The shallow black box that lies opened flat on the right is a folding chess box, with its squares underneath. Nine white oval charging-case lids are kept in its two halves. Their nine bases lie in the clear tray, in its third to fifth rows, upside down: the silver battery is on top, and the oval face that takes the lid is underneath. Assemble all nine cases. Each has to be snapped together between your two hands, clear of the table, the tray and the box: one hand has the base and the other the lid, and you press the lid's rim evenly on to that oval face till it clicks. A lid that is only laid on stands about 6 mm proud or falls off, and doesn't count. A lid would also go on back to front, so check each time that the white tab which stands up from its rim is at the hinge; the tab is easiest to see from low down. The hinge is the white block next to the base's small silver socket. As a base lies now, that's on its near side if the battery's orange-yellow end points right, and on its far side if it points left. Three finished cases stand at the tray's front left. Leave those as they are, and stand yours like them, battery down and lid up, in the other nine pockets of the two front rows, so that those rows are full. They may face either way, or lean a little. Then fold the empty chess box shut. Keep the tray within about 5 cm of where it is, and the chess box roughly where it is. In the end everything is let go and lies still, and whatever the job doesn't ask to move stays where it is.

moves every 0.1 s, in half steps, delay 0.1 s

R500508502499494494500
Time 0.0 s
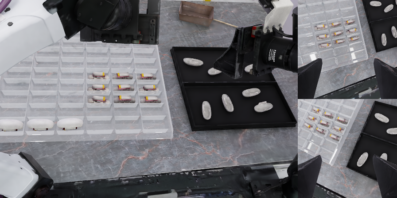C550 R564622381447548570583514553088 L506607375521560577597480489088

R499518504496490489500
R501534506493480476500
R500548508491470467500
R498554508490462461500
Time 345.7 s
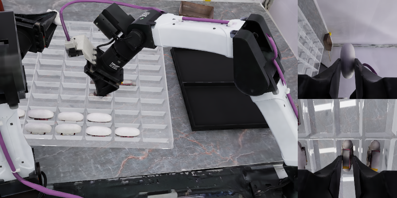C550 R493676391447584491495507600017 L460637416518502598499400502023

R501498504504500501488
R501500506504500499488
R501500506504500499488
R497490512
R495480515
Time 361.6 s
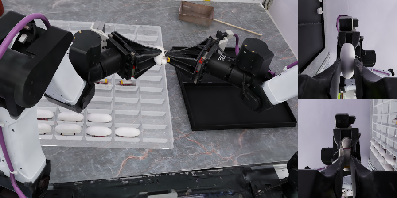C550 R532638395410504544503600495013 L527638396575503566501400503023

R503492507 L497492503
R501492504 L497492505
R501494504 L497494503
R501496504 L497496503
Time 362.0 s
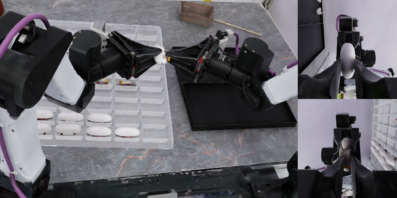C550 R532637395410504544502600497013 L527638396575502566501400502023

R501496504 L497498503
L497498503
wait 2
R503498503 L497500503
R503500503 L495500505
L497500503
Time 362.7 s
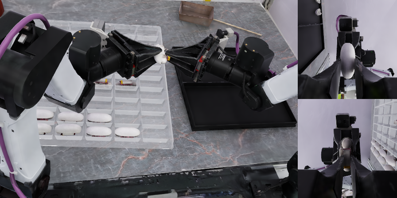C550 R532637395410503544502600498013 L526637396575502566501400502023

R502500500
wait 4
R503502503 L500502502
R505502503 L497502503
R503502503 L498502502
R502502502
R502504502 L498504502
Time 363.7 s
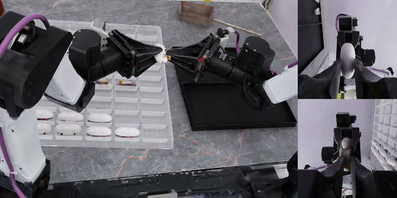C550 R533636395410502544502600499013 L527637396576501566501400501023

R500504502 L498504502
R500504502 L498504502
R500504502 L498504502
R502504502 L498504502
R500504502 L498504502
R500504502 L498504502
R502504502 L498504502
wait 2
R502502502498500502524
R500502502498500502524
R500502502498500502522
hold
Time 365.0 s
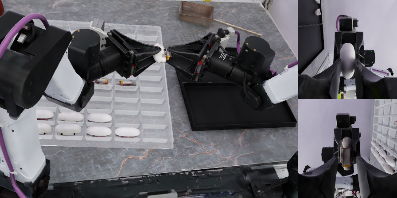C550 R533636396411503545502600498034 L526637397575502566501400502023

R499502496 L505500497
R499502496 L505500497
R499502496 L505500497
R510502502 L494500501502502500490
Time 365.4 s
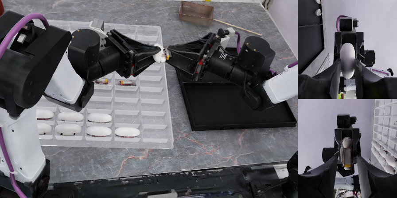C550 R533636396411503545502600497035 L526637397575502566501400502023

R520502511 L483502502502504502490
R544506524503494488500 L480506498510512510490
R557510529504488480500 L479512493516520520490
R563520528506478464511 L489516483524528530490
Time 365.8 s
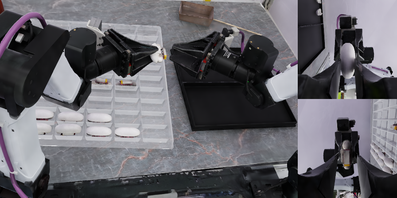C550 R537637400412505547503600496035 L524638397576502565502400501023

R563518522507472457511 L497518477529534535490
R561524511507464448509 L502522470533538538490
R563536503504462446500 L501524467535540538490
R568550498498462442511 L499528469534540540490
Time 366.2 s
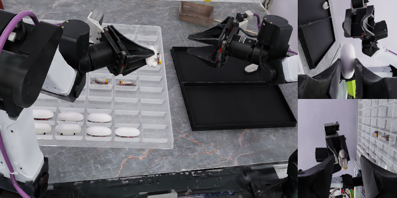C550 R547637409412516544518598500046 L522639396582506556513401491023

R571558493496462442511 L499530469534540540490
R572562491492462441508 L497532467534540540490
R574568489490462443500 L495534466532540540490
R575570486488462442511 L493538466530540539490
